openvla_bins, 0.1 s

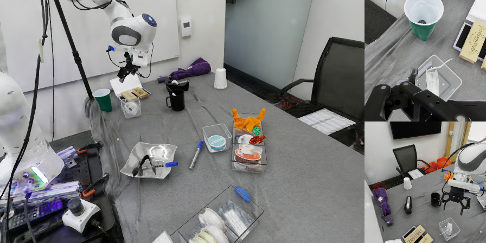R -282 -223 1087, -46 52 72, 47 -54 69, 84. Camera 635, -7 -82 -57

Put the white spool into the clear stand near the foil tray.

128 128 128 128 128 128 255
